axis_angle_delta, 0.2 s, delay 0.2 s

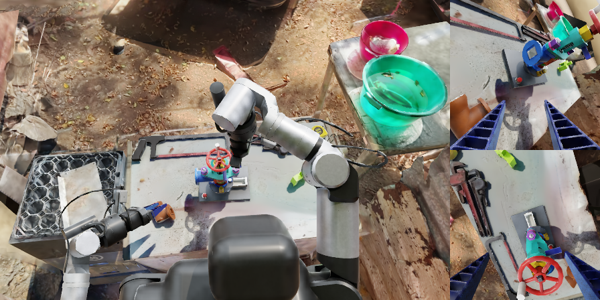R 434 -59 341, 1 -18 -98, -94 33 -7, 103. L 322 250 174, 57 -69 -44, -29 -67 68, 55. Camera 18 17 1204, 44 -1 -90, -6 -100 -2

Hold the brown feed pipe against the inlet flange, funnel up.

right position: -0.5 -5.3 -0.3; rotation: -0.70 0.03 0.72 8.9; gripper: 10.3
left position: -0.6 1.6 -2.0; rotation: 0.40 0.72 0.56 8.3; gripper: 5.6
